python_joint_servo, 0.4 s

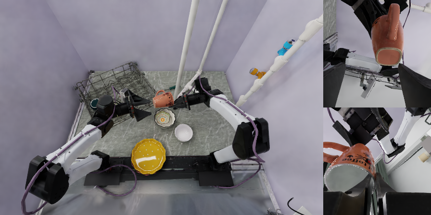R joints 16 86 62 -32 -75 88, 235 -55 283, -13 97 -20, -76 -23 -60, 6. L joints -22 59 33 19 44 -95, 224 57 282, 39 -92 -9, 21 -1 98, 83. Camera -123 6 855, 52 -2 -86, -1 -100 2
right.servo_j([0.282, 1.507, 1.089, -0.552, -1.316, 1.533])
right.gripper.move(0.006)
left.servo_j([-0.387, 1.032, 0.574, 0.325, 0.776, -1.664])
left.gripper.move(0.083)

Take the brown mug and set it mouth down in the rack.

right.servo_j([0.281, 1.507, 1.091, -0.558, -1.308, 1.528])
right.gripper.move(0.000)
left.servo_j([-0.475, 1.173, 0.694, 0.424, 0.745, -1.660])
left.gripper.move(0.081)
